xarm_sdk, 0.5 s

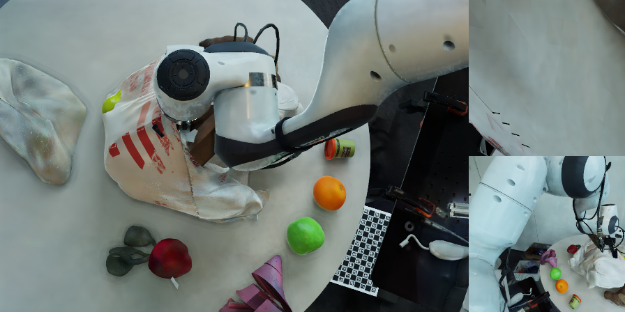R 666 172 126, 14 -7 -99, 37 93 -1, 88. Camera 472 361 1045, 7 -16 -98, -91 -41 0
arm.set_servo_cartesian([665.9, 172.5, 126.1, -179.3, 8.7, 158.5])
arm.set_gripper_position(846)

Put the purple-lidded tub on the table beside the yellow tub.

arm.set_servo_cartesian([687.6, 188.9, 91.6, -179.9, 9.5, 156.8])
arm.set_gripper_position(850)
